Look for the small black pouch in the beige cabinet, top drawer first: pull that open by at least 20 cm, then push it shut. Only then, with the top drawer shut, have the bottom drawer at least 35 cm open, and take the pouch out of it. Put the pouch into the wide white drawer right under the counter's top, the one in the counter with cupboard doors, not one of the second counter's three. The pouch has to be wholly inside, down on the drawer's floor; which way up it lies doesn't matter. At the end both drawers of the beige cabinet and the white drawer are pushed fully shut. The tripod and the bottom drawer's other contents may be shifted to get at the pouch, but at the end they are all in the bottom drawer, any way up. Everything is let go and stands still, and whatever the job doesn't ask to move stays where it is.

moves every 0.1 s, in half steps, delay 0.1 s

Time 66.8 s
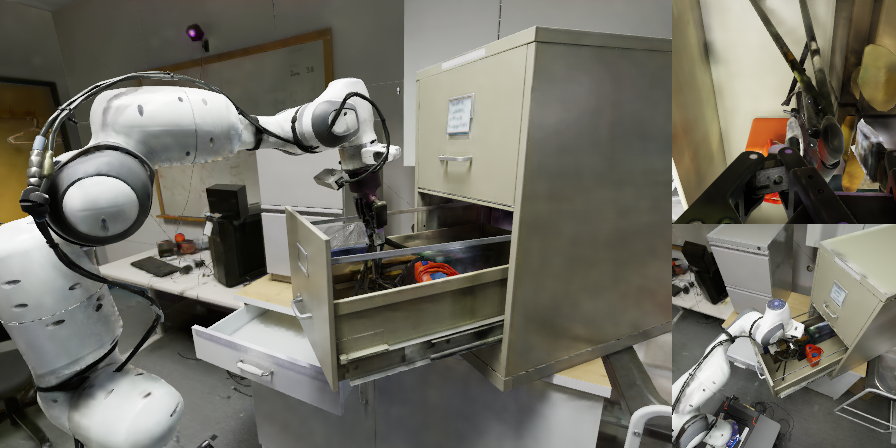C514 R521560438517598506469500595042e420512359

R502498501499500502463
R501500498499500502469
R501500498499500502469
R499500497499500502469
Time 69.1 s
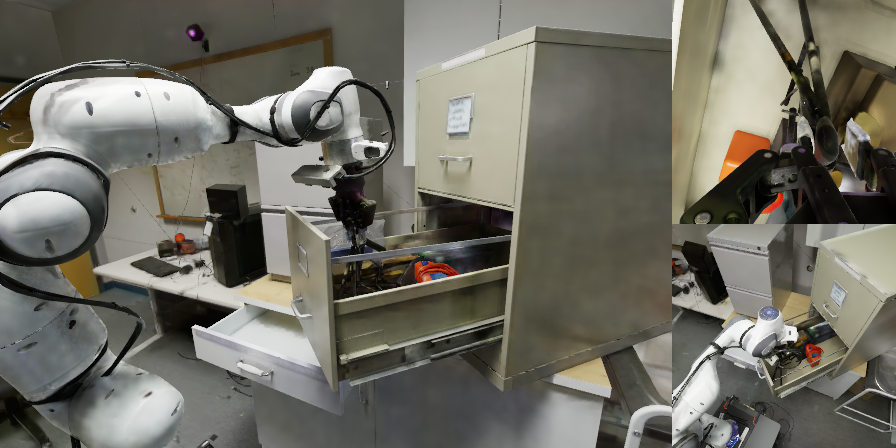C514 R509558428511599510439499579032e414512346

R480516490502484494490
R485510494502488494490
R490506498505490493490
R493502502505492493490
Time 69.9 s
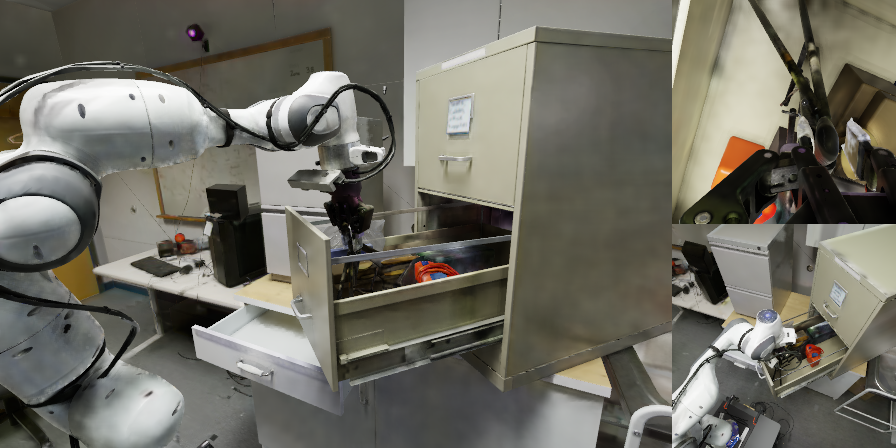C514 R507560427511599510434500575032e412512343

R495500502504496495490
hold
hold
hold
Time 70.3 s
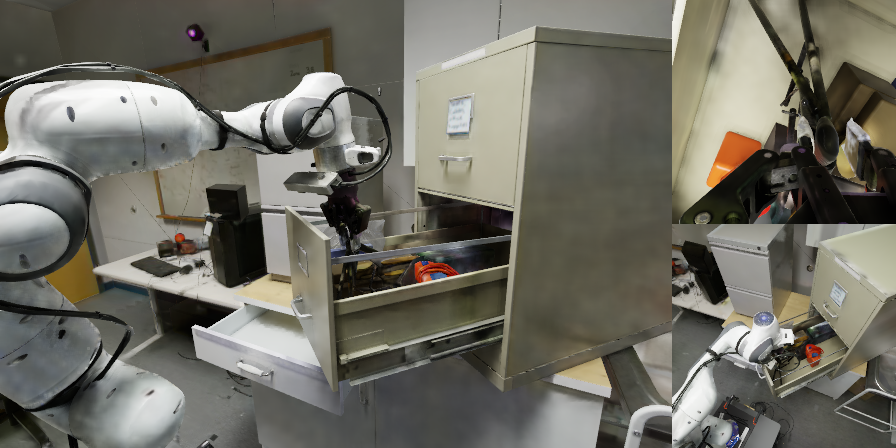C514 R506560427513598512432500574032e412513340

R506500502
R506500502
R506500502
R504500501
R504500501
R504500501
R504500501
R504500501
R504498501
R504498501
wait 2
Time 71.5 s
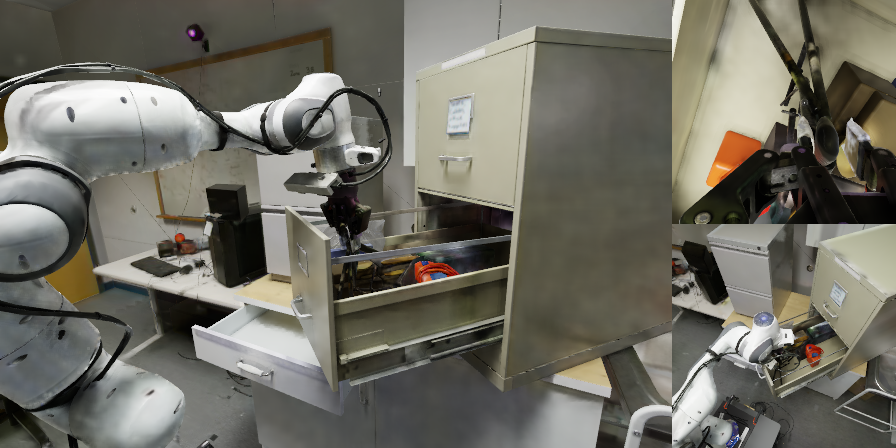C514 R506560427513598512432500574032e412513340

hold
R503470499500500500527
R504440500500500500527
R517416507499506504527
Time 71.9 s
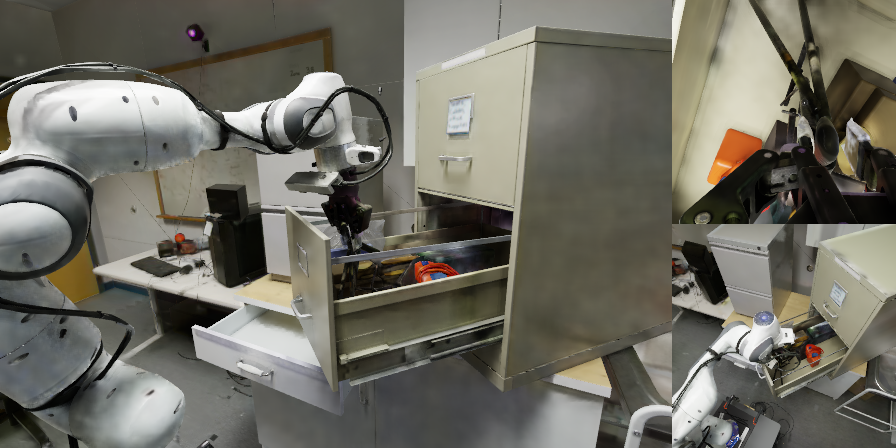C514 R507559428514598512433500574036e412513341

R526408515497510507519
R545440533497516514510
R562474550497524518500
R573500559496528520500
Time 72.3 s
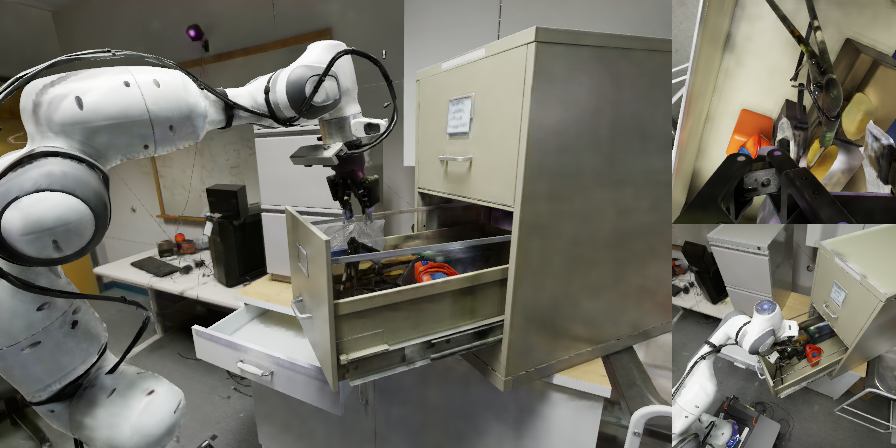C514 R512546428515598512437500578059e416512348

R579520561496530522500
R580526559496532520500
R579530555498534521500
R573544544500530522500
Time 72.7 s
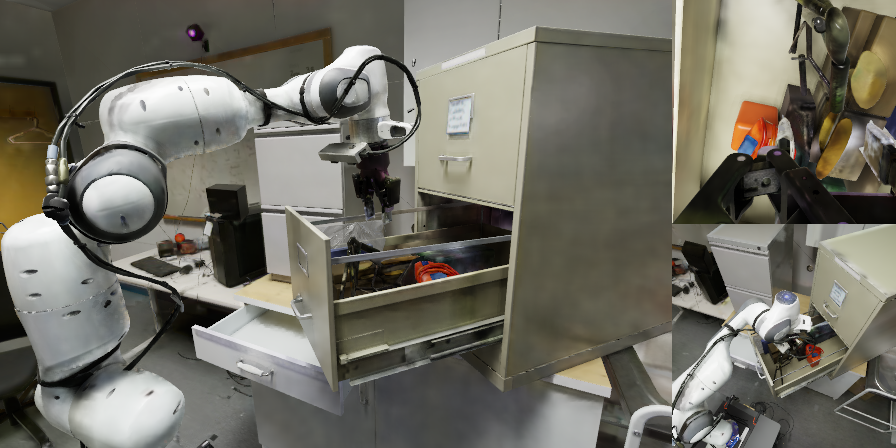C514 R526549437508599510450495586059e426514367

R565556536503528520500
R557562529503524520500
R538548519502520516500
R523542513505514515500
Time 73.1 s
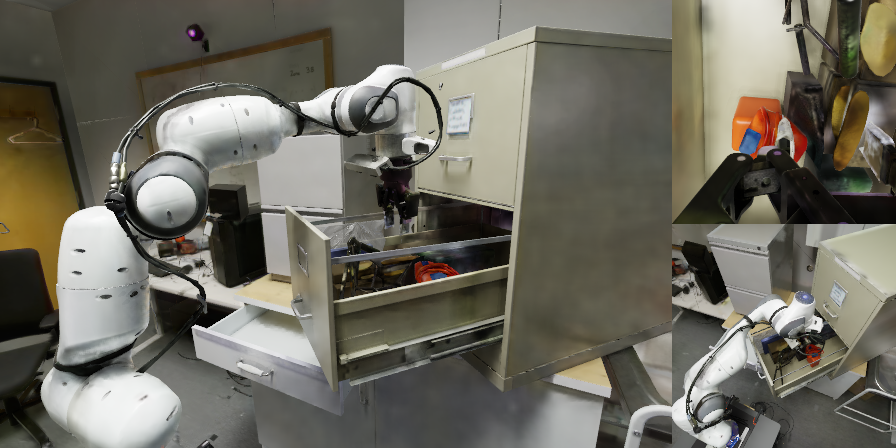C514 R535557442503599510459492591059e434518379

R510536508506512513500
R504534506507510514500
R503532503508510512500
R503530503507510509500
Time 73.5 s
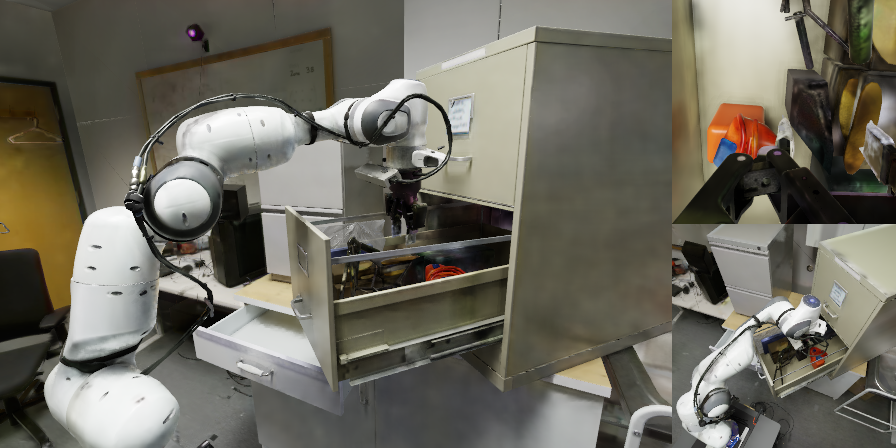C514 R538564443499599510462490592059e438520383

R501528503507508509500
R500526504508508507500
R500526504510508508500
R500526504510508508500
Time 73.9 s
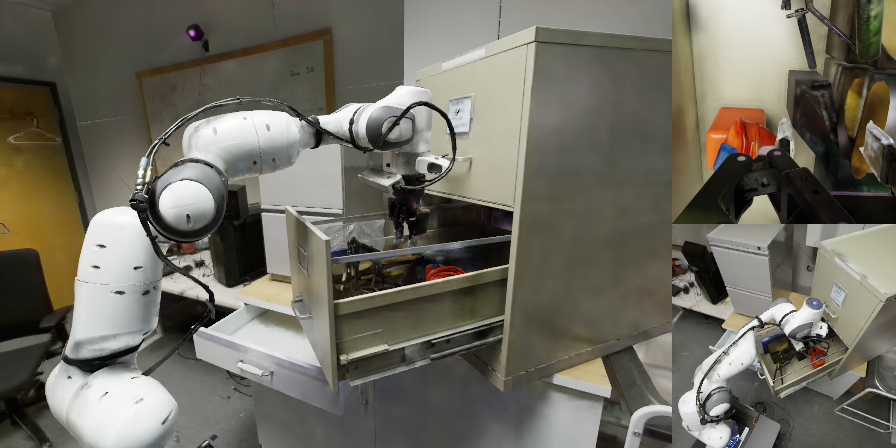C514 R539566443498599510463490593059e439521383

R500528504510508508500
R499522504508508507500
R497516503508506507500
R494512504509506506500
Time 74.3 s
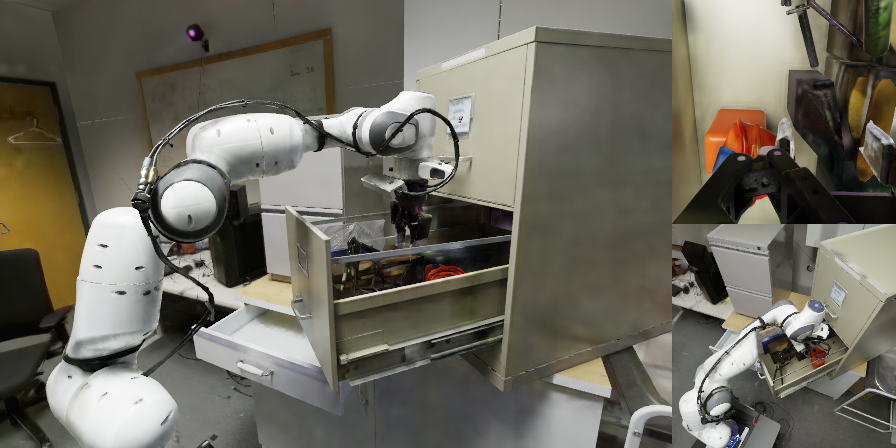C514 R540569443497599511465489593059e440521384

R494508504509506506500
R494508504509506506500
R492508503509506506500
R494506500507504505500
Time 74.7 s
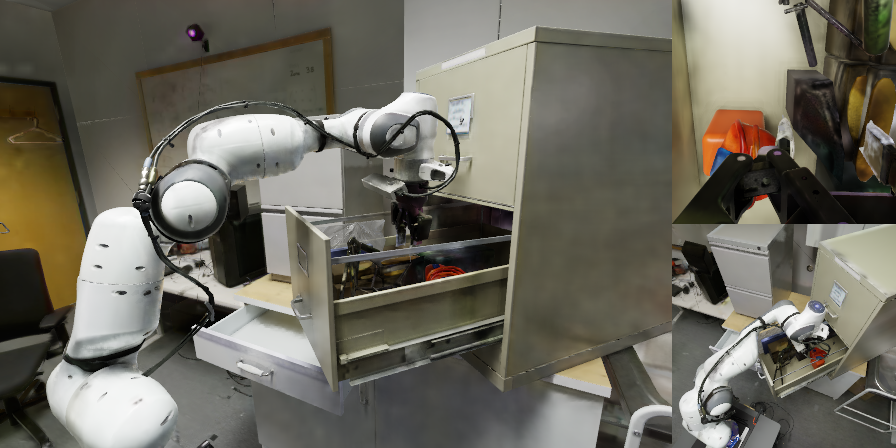C514 R540569444496599512465487593059e440522384

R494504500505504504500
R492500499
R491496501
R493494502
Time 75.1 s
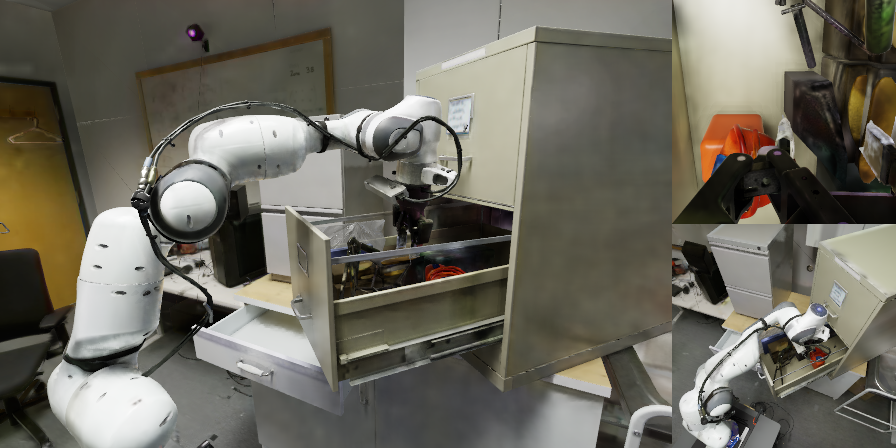C514 R540570444495599514468485593059e440521383

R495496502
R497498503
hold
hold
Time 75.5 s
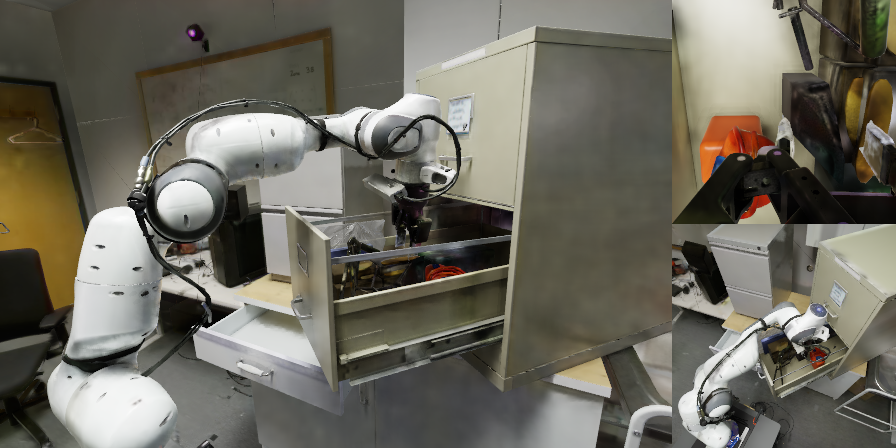C514 R539569444494599515468484593059e440521382

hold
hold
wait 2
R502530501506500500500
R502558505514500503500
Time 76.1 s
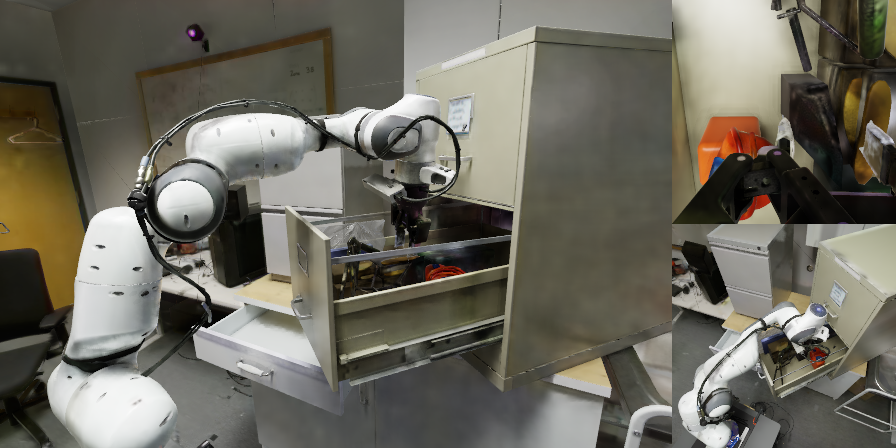C514 R539570444495599515468484593059e440521382

R499580504513500505500
R492588499510498506500
R490580498507496503500
R489570500506494502500
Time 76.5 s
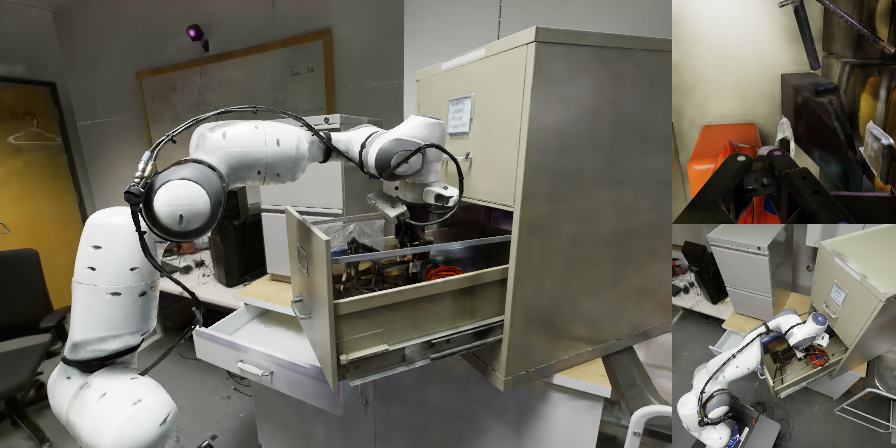C514 R541583445493598519471480593059e439520381

R488554504504494500500
R487540506504494500500
R487522512504494500500
R485510516504494500500
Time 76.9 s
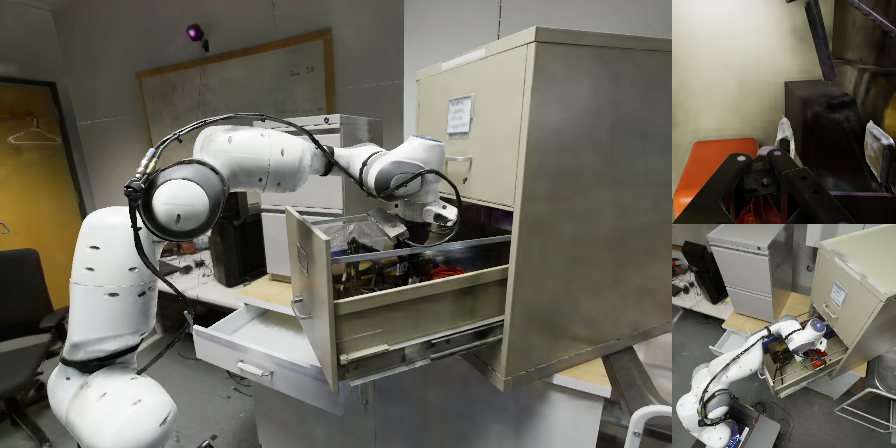C514 R540591446493598520471479593059e438520381

R486502520504494500500
R484500524504494500500
R487508521
R489516517
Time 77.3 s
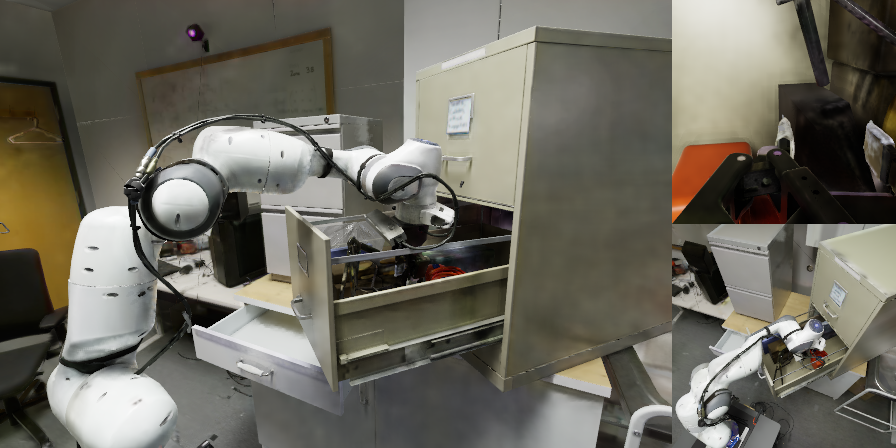C514 R539591448493598520469479593059e438520381

R492522510
R492524503
R493524502
R494514504
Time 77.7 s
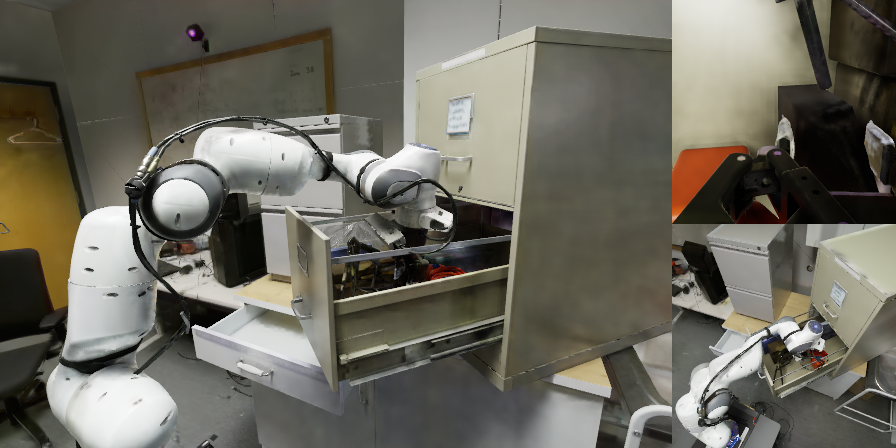C514 R539594448493598520470479593059e437520381

R496512500
R497514497
R498514493
R498510493
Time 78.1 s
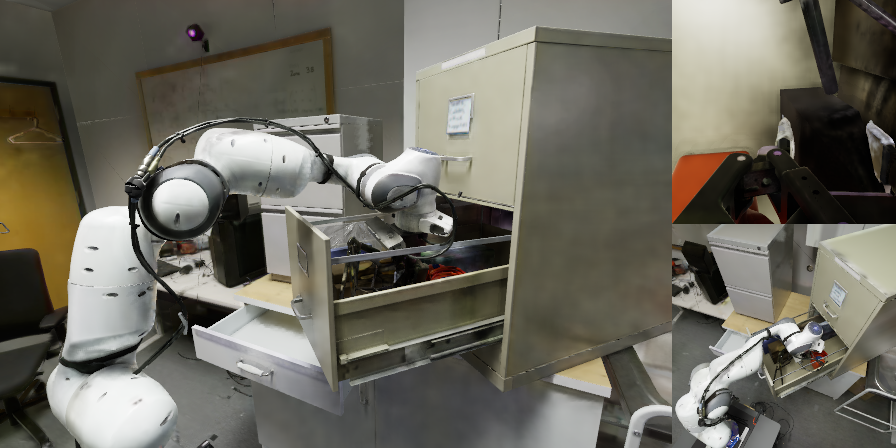C514 R539596447493598520470479593059e437520381

R500506494
R500500496
R500498496
R500496496
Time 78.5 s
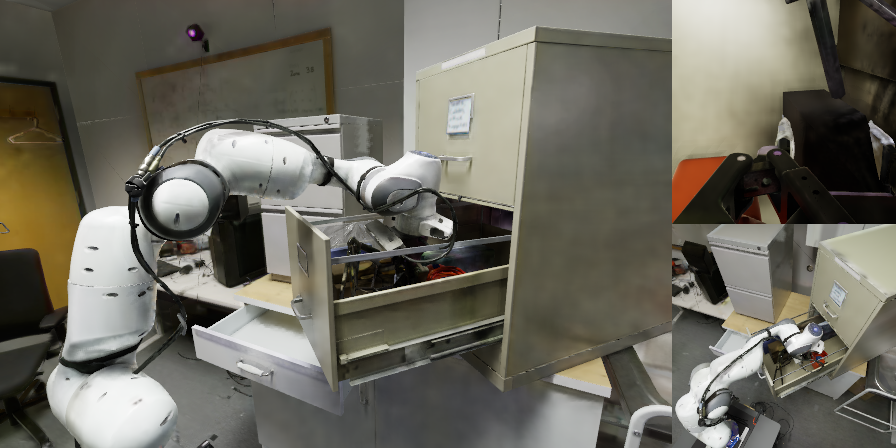C514 R539598447493598520470479593059e437520381

R500496496
R501498496
R501498496
hold
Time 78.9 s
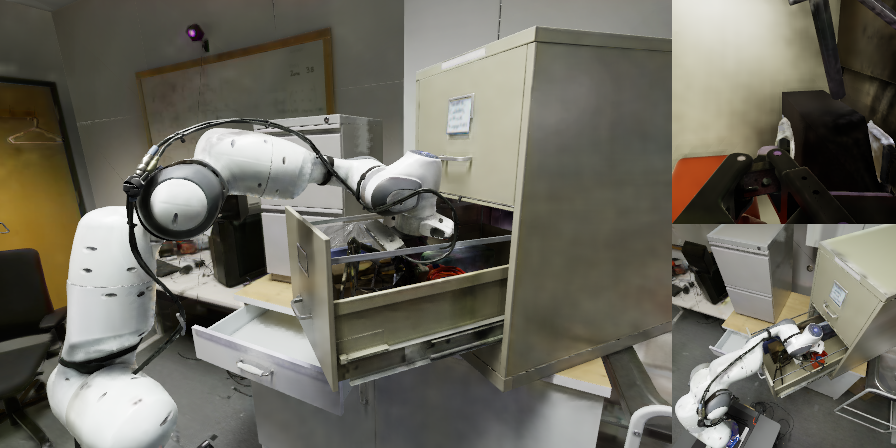C514 R538597447493597521468477592059e437519380

hold
hold
hold
hold
R500500500498502499460
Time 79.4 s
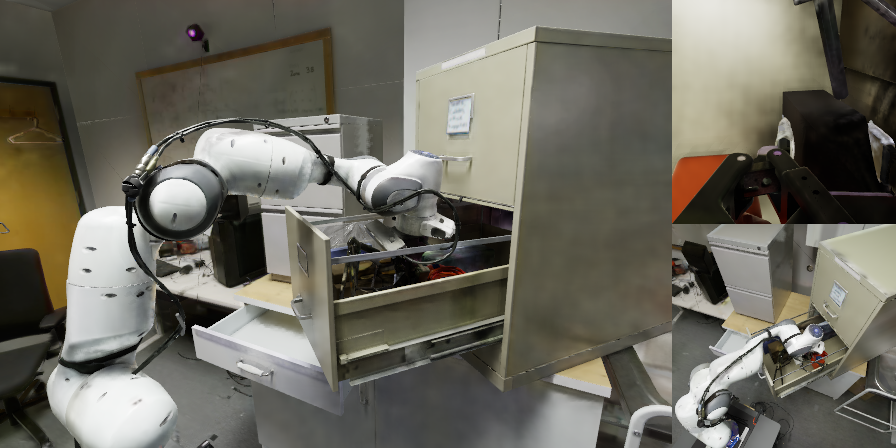C514 R538597447493597522468477592059e437519380

R500500500498502499460
R500500500498502499460
R500502500498502499460
R500504500497500501460
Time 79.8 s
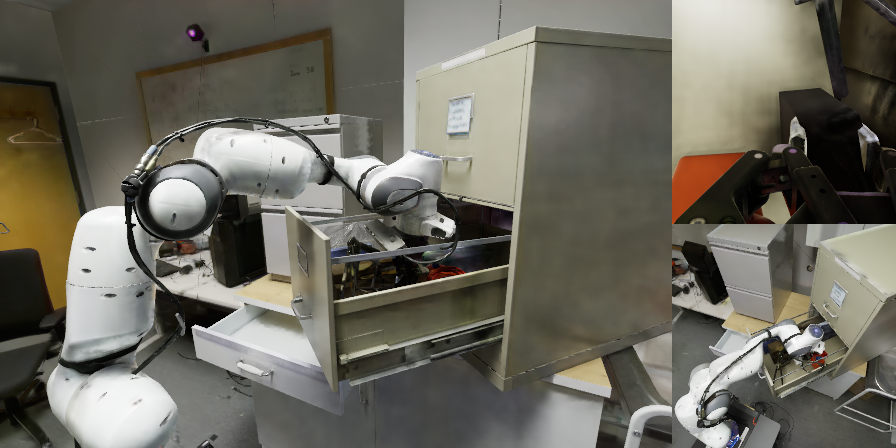C514 R539597446493597522468477592042e437519380

R500504500497500501460
R500504500497500501460
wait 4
R493486502491490496490
R485470505484480492490
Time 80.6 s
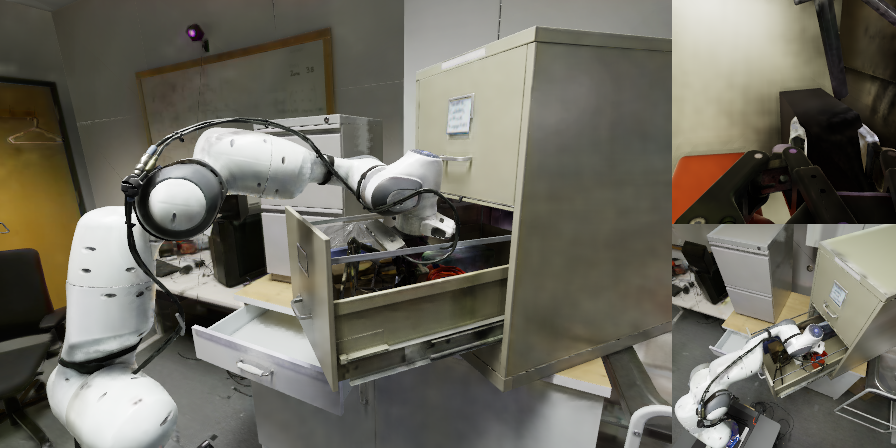C514 R539597446493597521467478592042e437519380

R481452505479474487490
R480432507478470485490
R483412506479474483490
R483400506483478483490
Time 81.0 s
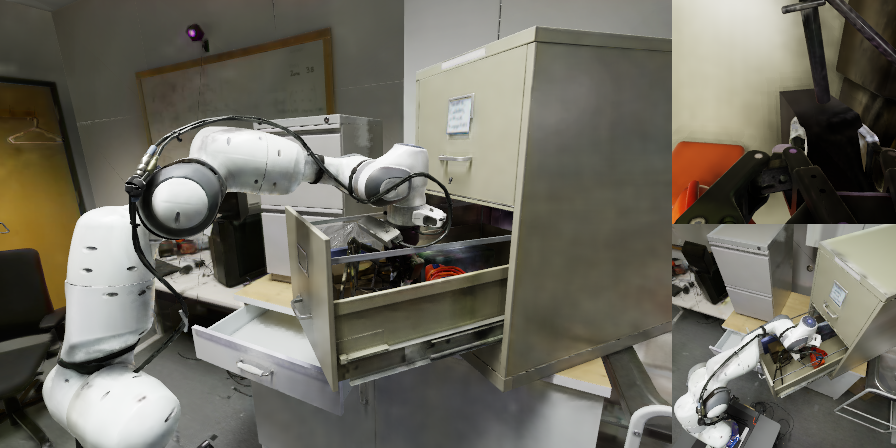C514 R536593447498600509456491589042e435519381

R478384513488484480490
R477374515494488478490
R476362512501494475461
R475354509511498472464
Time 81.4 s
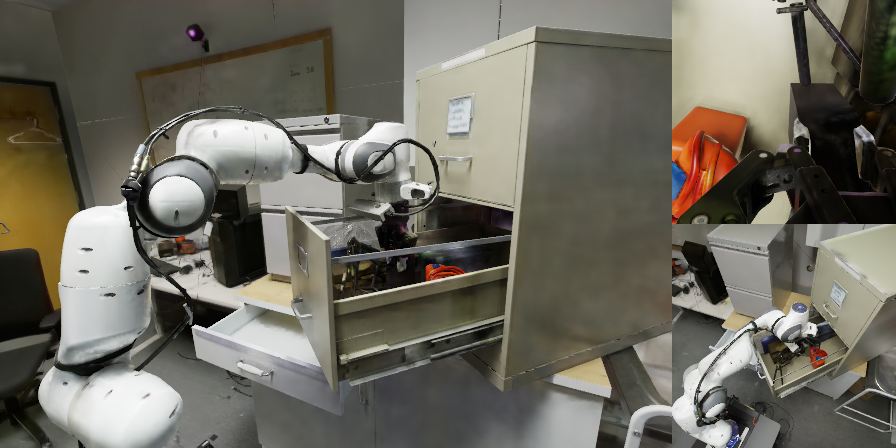C514 R535579450509600503449502586037e432517379

R473348509515500472464
R472346511519500469464
R479386509516498476490
R488430504510498485490
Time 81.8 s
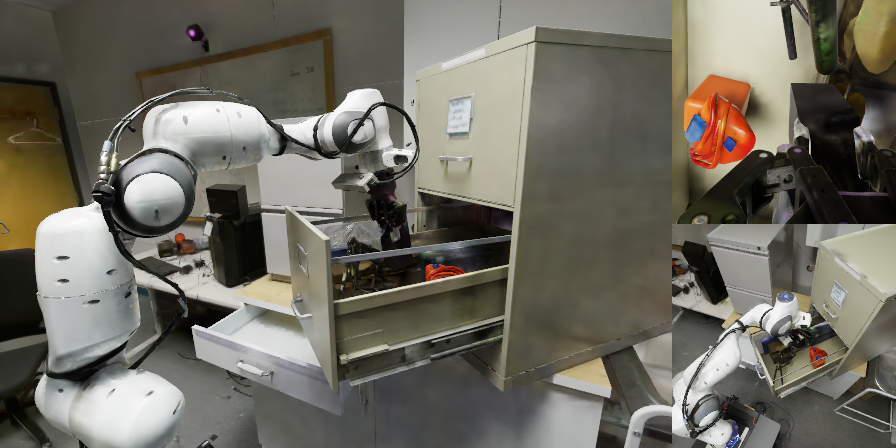C514 R531559452522597509449503586037e427514373

R496468499506500491490
R503490497504500495490
R503494499
R503490499502500494490
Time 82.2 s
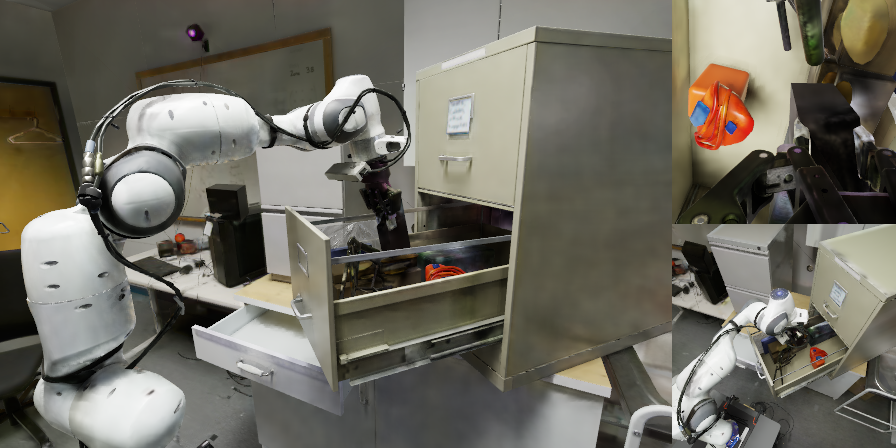C514 R531556452523597511449502586037e425513370

R501488498
R499488497
R497492497
R500496496
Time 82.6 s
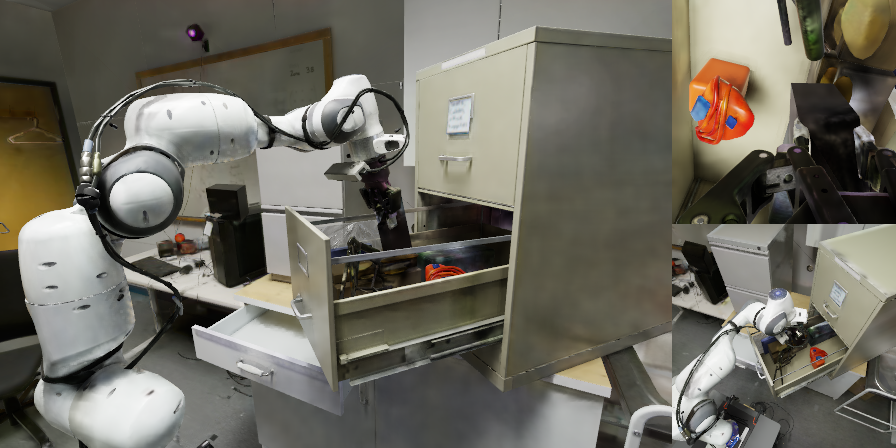C514 R531555452525596511449503586037e425513370

hold
hold
hold
hold
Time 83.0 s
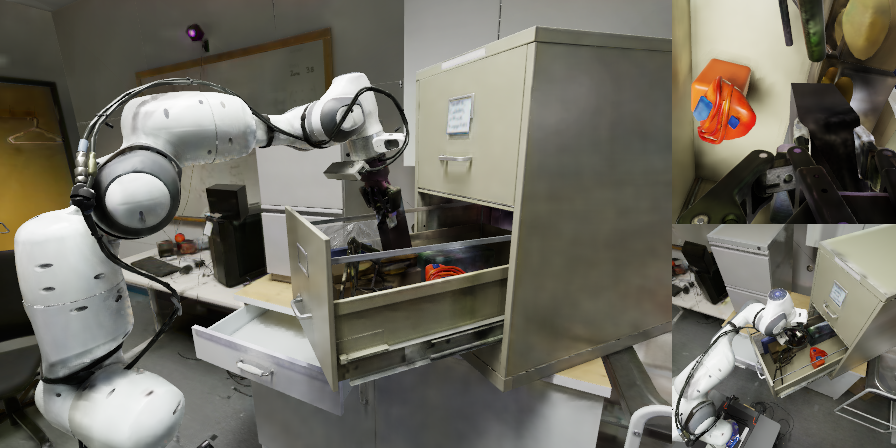C514 R531555451525596512449503586037e425513369

hold
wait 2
R494452509501494492490
R488404515500488483490
R479358520501482477490
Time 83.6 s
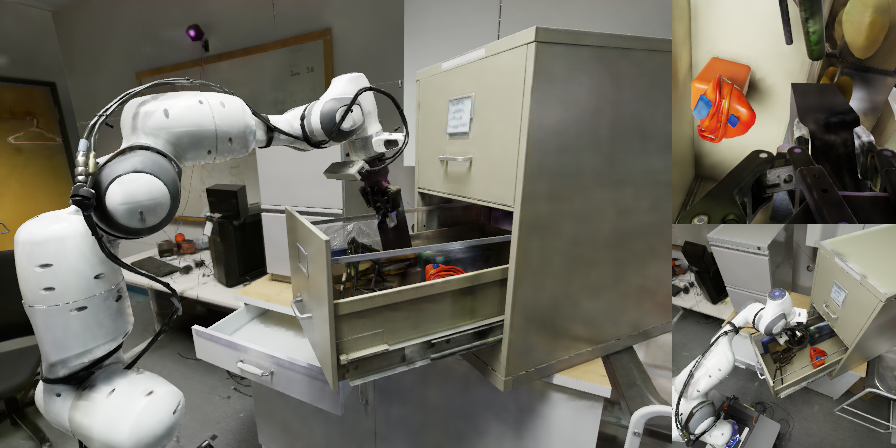C514 R531551452528595512448504586037e424513368

R470332522499478474490
R446340528497476475490
R430356537494476476490
R416404544494480483490
